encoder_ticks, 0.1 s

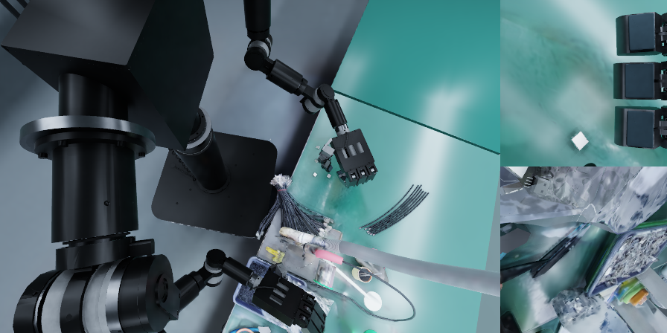R joints 90 -54 -137 -65 92 -82 -86, 418 -503 62, 5 -63 -78, -51 65 -56, 110, tips -111 -44 143, -155 -167 132, -131 -189 131, -105 -208 124. L joints -99 -95 -107 59 -81 -50 -58, 522 -3 67, 0 12 -99, 92 -38 -5, 24, tips -112 69 128, -96 97 125, -74 117 126, -51 134 117. Torso joints 42. Base. Camera 254 -320 920, -6 31 -95, 98 19 0
3072,1429,485,1311,3090,1110,1064,110,-111,-44,143,-155,-167,132,-131,-189,131,-105,-208,124,918,964,831,2724,1130,1474,1387,24,-112,69,128,-96,97,125,-74,117,126,-51,134,117,42,0,0,2048

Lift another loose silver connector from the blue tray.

3076,1420,481,1321,3088,1107,1066,110,-110,-45,143,-155,-167,132,-131,-189,131,-104,-208,124,918,964,831,2724,1130,1474,1387,23,-113,70,128,-97,97,125,-74,117,125,-50,134,117,42,0,0,2048
